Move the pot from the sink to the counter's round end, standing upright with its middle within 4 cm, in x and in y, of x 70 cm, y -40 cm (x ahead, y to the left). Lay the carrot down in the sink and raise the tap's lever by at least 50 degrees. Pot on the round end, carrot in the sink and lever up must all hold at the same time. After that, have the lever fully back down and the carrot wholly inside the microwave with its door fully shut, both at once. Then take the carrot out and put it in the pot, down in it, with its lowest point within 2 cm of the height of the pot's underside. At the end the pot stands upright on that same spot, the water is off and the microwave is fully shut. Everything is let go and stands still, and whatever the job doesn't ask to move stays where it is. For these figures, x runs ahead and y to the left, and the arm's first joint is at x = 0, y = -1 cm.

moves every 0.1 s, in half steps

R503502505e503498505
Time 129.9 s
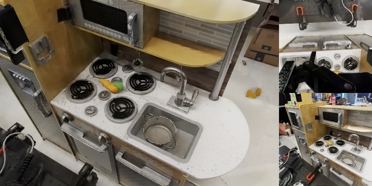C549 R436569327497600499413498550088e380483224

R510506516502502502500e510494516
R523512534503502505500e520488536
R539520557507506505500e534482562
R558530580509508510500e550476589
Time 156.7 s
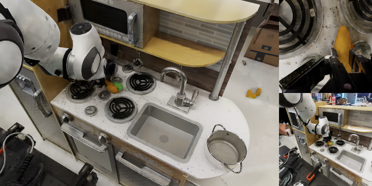C549 R462689422511597522562476575023e424557321

R497482495
R495462491
R493440466
R489420442
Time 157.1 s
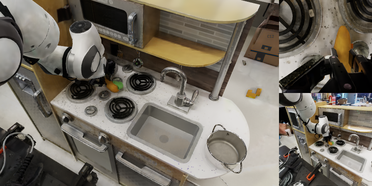C549 R462687422511597522561476575023e424554321

R488408415
R487402396
R487422409
R488444427
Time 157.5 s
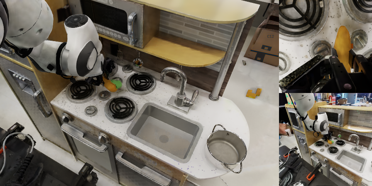C549 R461677413510597522562476575023e425541318

R490464450
R491478466
R496484475
R498490475
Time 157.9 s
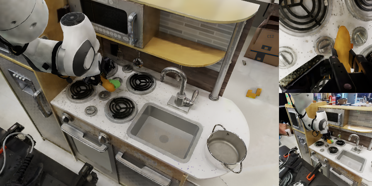C549 R460673411510597523562476575023e424535317

R498496477
R499502482
R498504489
R498506498
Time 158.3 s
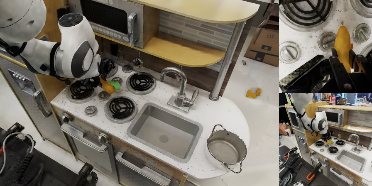C549 R460673408511597522561476576023e424533316

R499504504
R501502506
R501502506
R501502506
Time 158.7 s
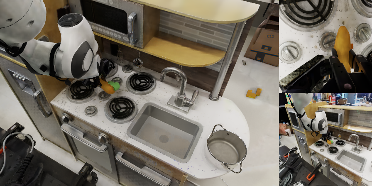C549 R460673407511597522561476575023e424533316

R501502506
R501502506
R503502507
R503502505
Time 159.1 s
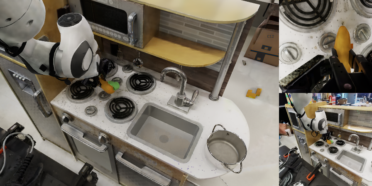C549 R460673408511597522561476575023e424533316

R503504505
R502506502
R500506502
R500506500
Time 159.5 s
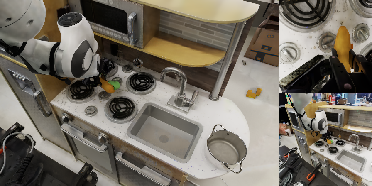C549 R460673408511597522561476575023e424533316

R500506500
R500504500
hold
hold
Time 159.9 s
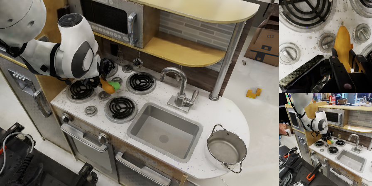C549 R460673408511597522561476575023e424534316

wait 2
R502500498e500500500
R509502493498498500490e502500498
R520502489496496499490e504502499
R532506481492492499490e506502499
R545508473490488498490e509504497
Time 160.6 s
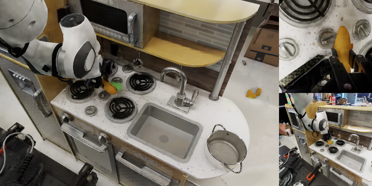C549 R463674407513597520560476576023e424534316

R554510466488484498490e511506498
R561510461488480500490e515508496
R568512456488478500490e517508495
R571512453486474502490e519510495
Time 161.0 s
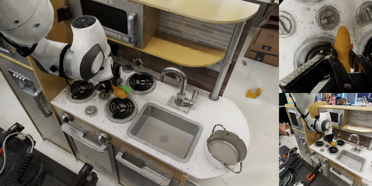C549 R473675401514598515553480582023e426535316

R573512447485472504490e521512493
R574512445485470506490e521512493
R574512443487468508490e521512493
R574510443489466508490e521514493
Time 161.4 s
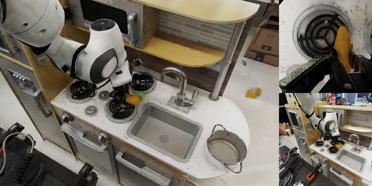C549 R485676392512599508542487590023e428536315

R570510443490464511490e524514492
R566508442490462513490e524514492
R564508444492462513490e524514492
R561506447496460513490e524514492
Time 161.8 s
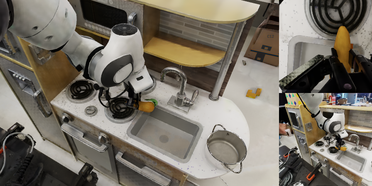C549 R497677382508600504526495596023e431537314

R557504451500460514490e524514492
R550504453502460514490e522514491
R548502457504460515490e522514491
R543500462506462515490e522514491
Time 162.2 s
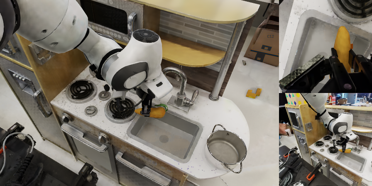C549 R505677374502600503508497600023e434539313

R540498468508462513490e522514491
R537498472508464513490e520512491
R532498477510466512490e520512491
R530498481511468510490e518512491
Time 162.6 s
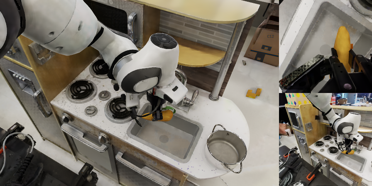C549 R512675369497600504492495600023e436540312

R525498484513470510490e518510491
R520500487513474510490e515510492
R515500492511478508490e513510492
R513500496511482506490e511508494
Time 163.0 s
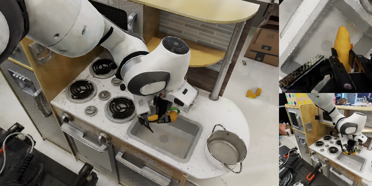C549 R515675367494600507481492598023e437540311

R508502499509486506490e509506495
R502502500507490505490e507506497
R500504502507494505490
R500504502507496505490
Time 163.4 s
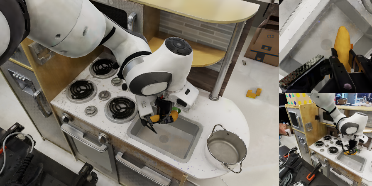C549 R516674366493600507477491597023e438541311

R500504502507496505490
R500504500507496505490
R502502500506498503490
hold
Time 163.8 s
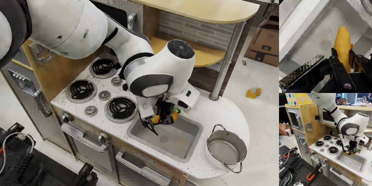C549 R516675366492599510476488596023e438542311

R502524500
R504550503
R505578505
R507596505
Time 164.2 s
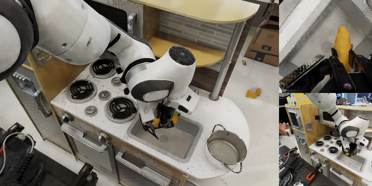C549 R516681366491599510476488596023e439546311

R511592510
R514584512
R518570515
R517558517
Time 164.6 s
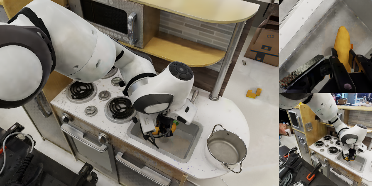C549 R516693365489599509475489596023e442557311

R516544517
R514536516
R512530516
R512526514
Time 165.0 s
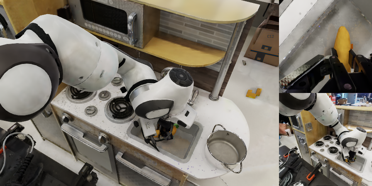C549 R517699366490599509474489596023e443563310

R510524512
R508522511
R508522511
R508522511
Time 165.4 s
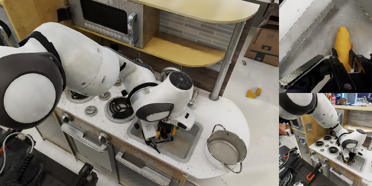C549 R518702366490599509474488596023e443566309

R506516511502506498490
R507510509502506498490
R505504509500506498490
R505502509500506498490
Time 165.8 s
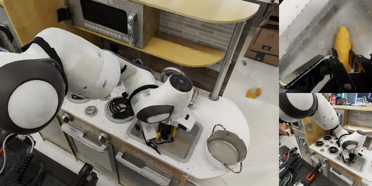C549 R518703366490599510473488596023e444569309

R503500509500506498490
R501500506500506498490
hold
hold
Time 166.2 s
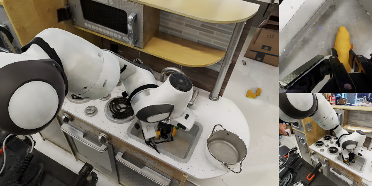C549 R518703367490599510475487596023e444569309

hold
R504500499
R505500497
R503500496
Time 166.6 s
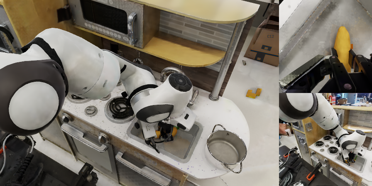C549 R518703367491599511476487596023e444569309

hold
hold
hold
hold
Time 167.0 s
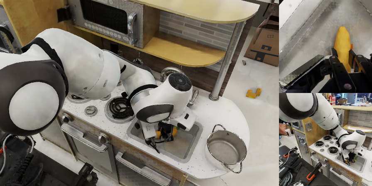C549 R519703367491599510476488596023e444569309

R498500498500500500525
R498500498500500500525
R498500498500500500525
R498500498500500500516
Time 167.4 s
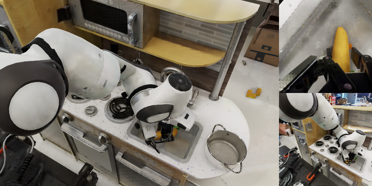C549 R519703367492599510476488596044e444569309

R498500498500500500507
hold
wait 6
R498464502500510502500
R498432502500518502500
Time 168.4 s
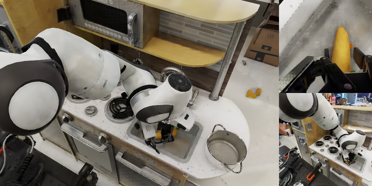C549 R519703367492599511477488597047e444567309

R504386503500532502500
R506352503500540502500
R506370501503546509500
R501400496507548517500
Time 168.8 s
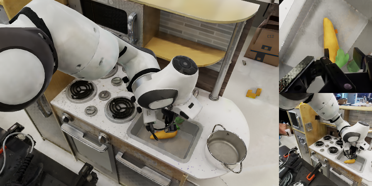C549 R522686370494599514495486599047e443555310

R497438491512550524495
R502462488514550527495
R509472493516550529493
R512472502518550529500
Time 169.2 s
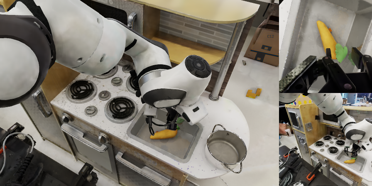C549 R524680368489597522521481596040e445550307

R516470513519548530495
R519466521521548530500
R520466526523548530495
R522468528523548530500
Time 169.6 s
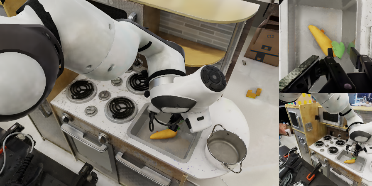C549 R527677368484593533545477586034e449549303

R522470528523548530489
R521470530523548530492
R523472530523548530494
R525474532521548530500
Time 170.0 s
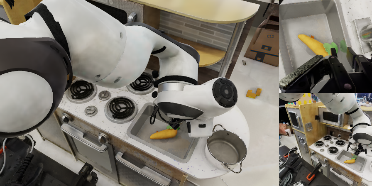C549 R531674370483587546567477570025e453549300

R525476532521548530500
R527480535524548528500
R529482535524548528500
R531486533524548528500
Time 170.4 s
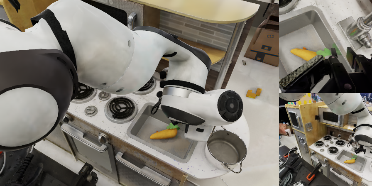C549 R534671373485581557585481550024e455550297

R535490534522548526500
R539492537522550526500
R542496539522550526500
R542500539522550524500
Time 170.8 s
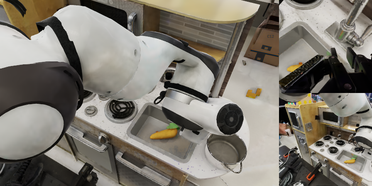C549 R537669376490573567596489527024e457551295

R544502540522550524500
R546502540522550524500
R548504540522550524500
R550504541522552524500
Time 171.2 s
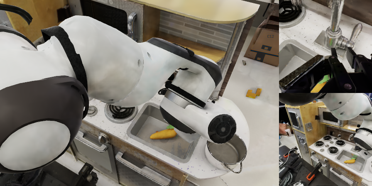C549 R541669380499567575600499503024e458554294

R548504540522552524500
R546504538520550524500
R538504530517536517500
R536504526516532515500
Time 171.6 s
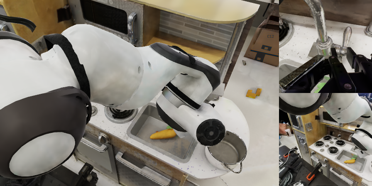C549 R545669385508562578598509482024e458557294

R537504524516532515500
R537502522516532515500
R533504520514528512500
R533504520514526510500
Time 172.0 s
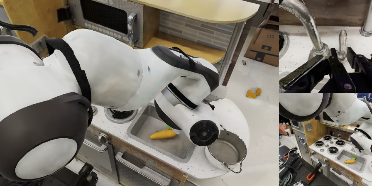C549 R547669387514559579594517471024e458560294

R533504520514528510500
R533504520514526510500
R528504515511520508500
R524502512509514506500
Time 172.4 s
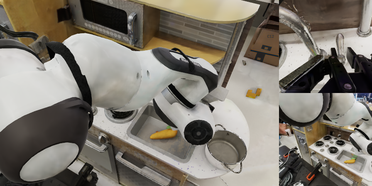C549 R548670389519557580590522463024e458562295

R521502508508510503500
R519502507508508501500
R519502507508508501500
R517502507506506501500
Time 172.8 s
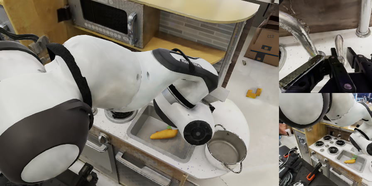C549 R549670389520556580589523461024e457563295

R515502505506504501500
R512502504
R508500503
hold
